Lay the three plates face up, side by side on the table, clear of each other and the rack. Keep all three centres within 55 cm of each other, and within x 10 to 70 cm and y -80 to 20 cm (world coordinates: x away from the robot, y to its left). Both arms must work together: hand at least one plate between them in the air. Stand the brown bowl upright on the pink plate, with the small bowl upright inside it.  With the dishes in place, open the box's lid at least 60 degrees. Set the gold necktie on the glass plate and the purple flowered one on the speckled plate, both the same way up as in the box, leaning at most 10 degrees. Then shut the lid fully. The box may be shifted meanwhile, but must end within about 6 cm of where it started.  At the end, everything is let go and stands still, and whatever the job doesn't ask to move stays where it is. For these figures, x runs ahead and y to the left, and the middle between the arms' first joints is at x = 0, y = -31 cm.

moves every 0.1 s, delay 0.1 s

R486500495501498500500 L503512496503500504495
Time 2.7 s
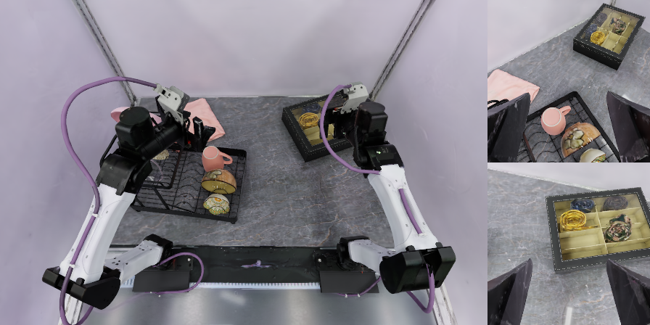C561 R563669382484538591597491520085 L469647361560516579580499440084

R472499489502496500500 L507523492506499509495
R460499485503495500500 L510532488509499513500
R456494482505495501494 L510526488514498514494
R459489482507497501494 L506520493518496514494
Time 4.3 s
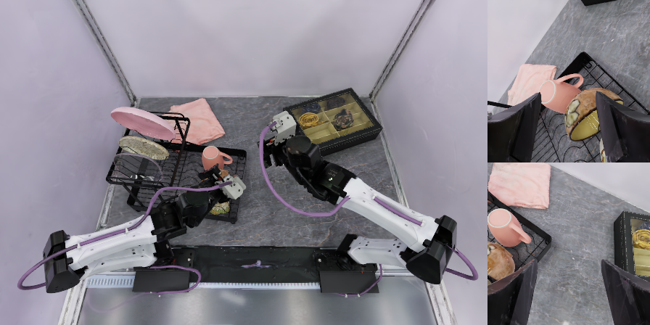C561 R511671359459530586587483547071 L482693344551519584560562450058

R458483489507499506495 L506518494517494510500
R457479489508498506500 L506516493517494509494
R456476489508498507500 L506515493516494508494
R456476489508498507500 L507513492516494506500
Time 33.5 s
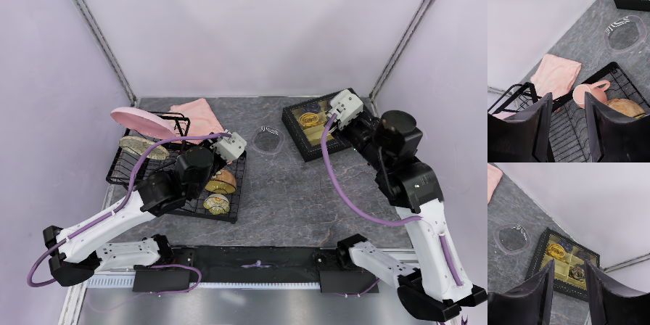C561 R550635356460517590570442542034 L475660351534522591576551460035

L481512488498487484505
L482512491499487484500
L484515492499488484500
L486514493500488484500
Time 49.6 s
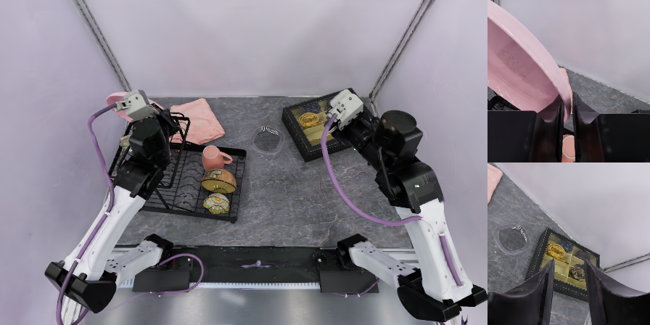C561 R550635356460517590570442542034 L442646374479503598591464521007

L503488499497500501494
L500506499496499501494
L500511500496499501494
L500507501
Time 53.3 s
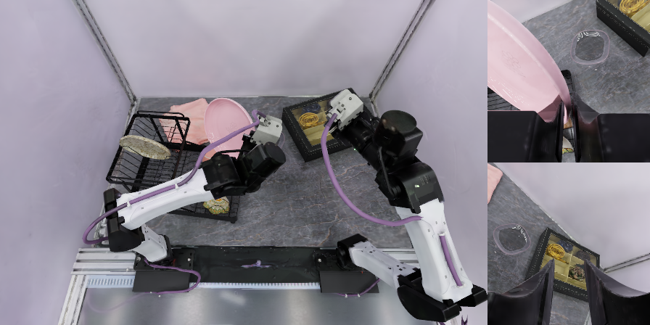C561 R550635356460517590570442542034 L505669352516537592593526473007

L512522486493510517494
L514525485493511518494
L514526484493511519494
L510520486494510516494
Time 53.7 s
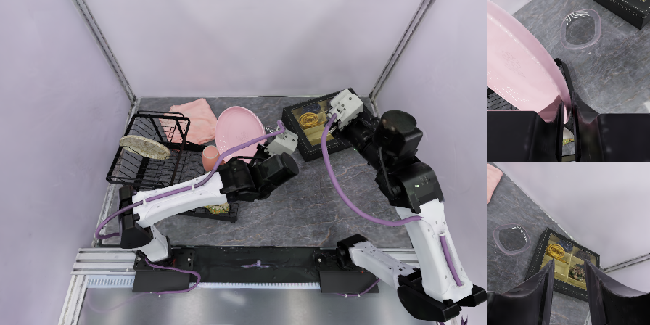C561 R550635356460517590570442542034 L511678348519546587585536462007

L512525484493511517494
L511528484493512519494
L509522487494510516494
L511526485494512518494
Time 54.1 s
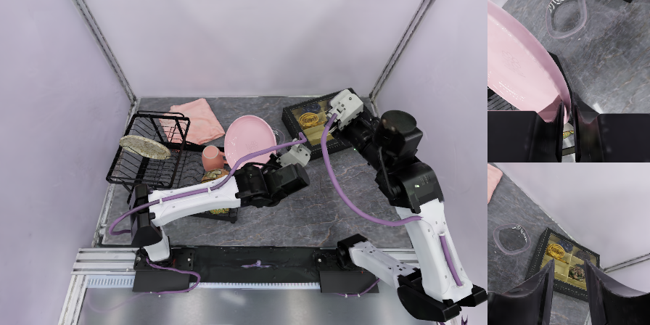C561 R550635356460517590570442542034 L517687343521555581575544450007

L512528484493512519494
L508521487495510516494
L510525486494512517494
L508528485493513519494
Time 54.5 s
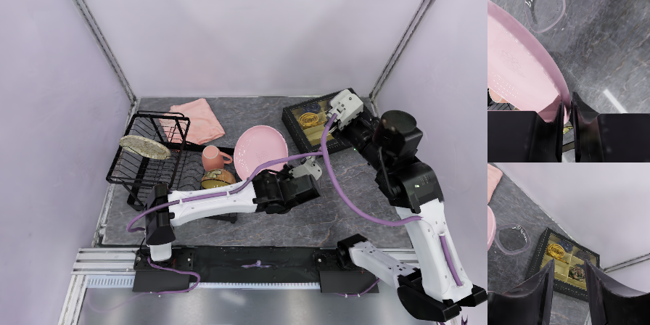C561 R550635356460517590570442542034 L522696338522563575563549440007

L505520489494511516494
L507525488493512518494
L507528487493513520494
L504520490494510516494
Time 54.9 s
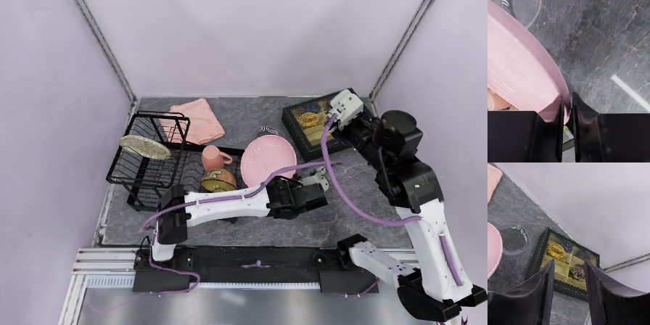C561 R550635356460517590570442542034 L526704335520571568550552431007

L505526487493512518494
L504529486492513520494
L502519490494511517494
L502524489494512519494
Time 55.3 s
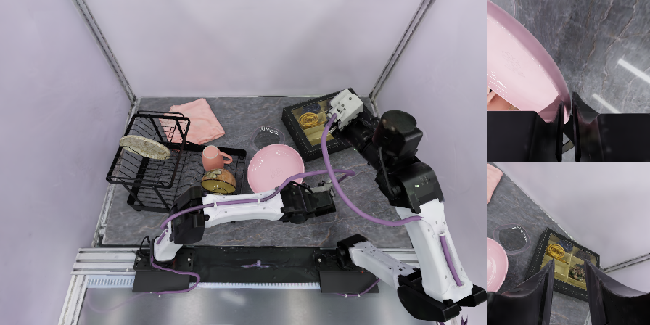C561 R550635356460517590570442542034 L531714331517578561535553423007

L500527488493514521494
L501528489492515522494
L501529490492515522494
L496524491493512520494
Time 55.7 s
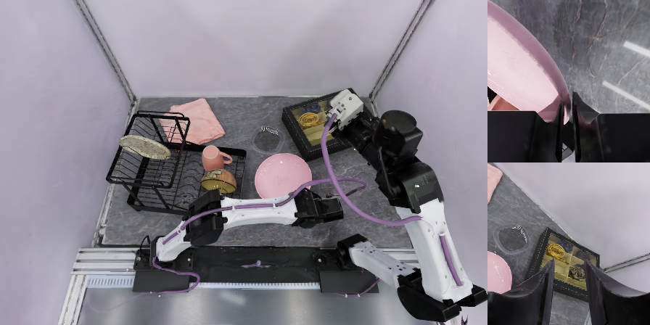C561 R550635356460517590570442542034 L534723329512584553518551416007

L492518494495509515494
L490511496497506511494
L490508498498504508494
L490509499499503507494
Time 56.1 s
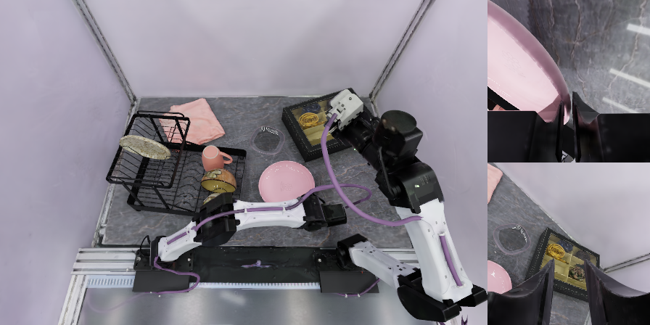C561 R550635356460517590570442542034 L535728327509587549508549413007

L490512499499503507494
L490514499499502508494
L489516499499502508494
L489516499499502508494
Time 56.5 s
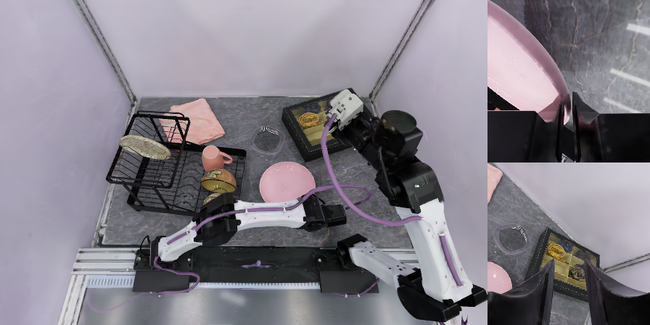C561 R550635356460517590570442542034 L535731327508587549507548413007

L489512499499502507494
L489508499499502506494
L488506500500502506494
L488505500500501507494
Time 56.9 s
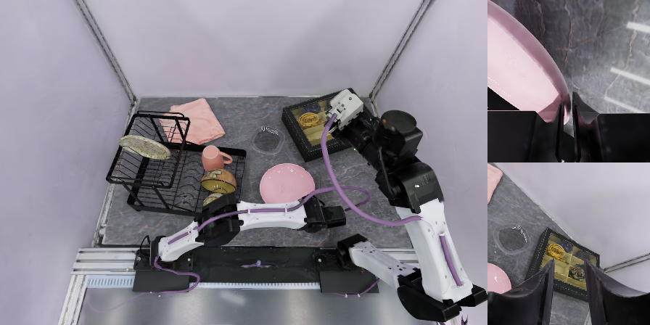C561 R550635356460517590570442542034 L535733327508587548506548412007

L488504500500501507494
L489502500500501506494
L489502500500501506494
L490501500500501505494
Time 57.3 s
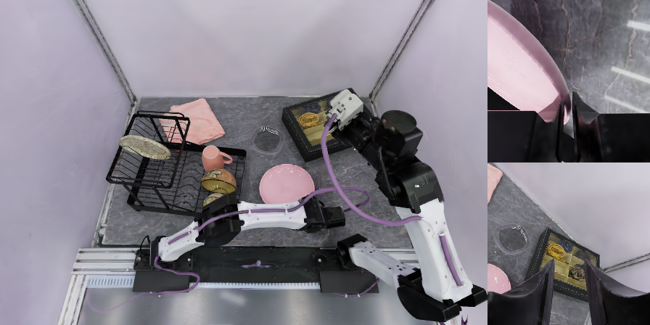C561 R550635356460517590570442542034 L535733327507587548505548412007

L491501500500501505494
L493501500500500503494
L496500500
hold
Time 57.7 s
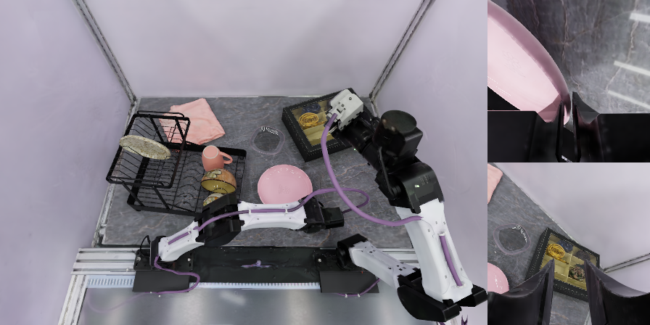C561 R550635356460517590570442542034 L533734327504588547502547412007

hold
L501498501
L501498501
L501498501
L501498501
L501498501
L501498501
L501498501
L501498501
L503508502503503500494
L505519502505506502494
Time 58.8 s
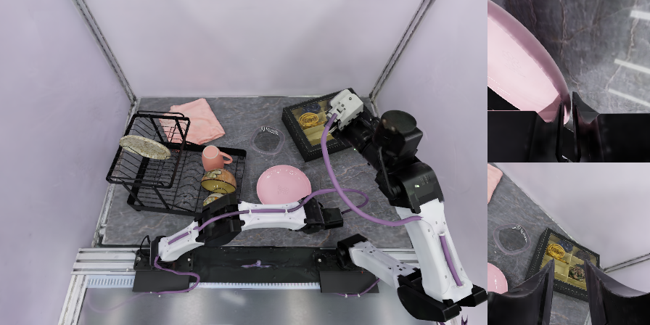C561 R550635356460517590570442542034 L532735327503588547502547412007

L505522502505506501494
L508520501504505501494
L508515501503504500494
L507511502502503500494
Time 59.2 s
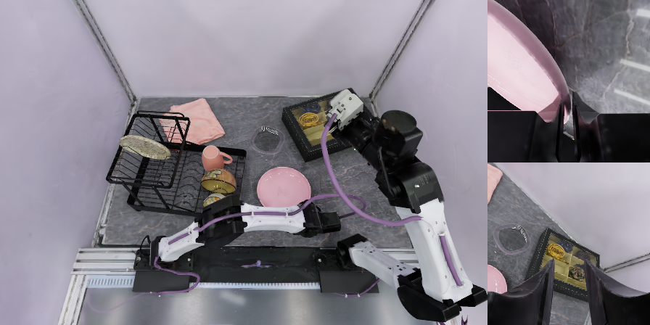C561 R550635356460517590570442542034 L532739327504587550498550413007

L505508502502502500514
L504507502501502500512
L503504500501501501511
L502503497
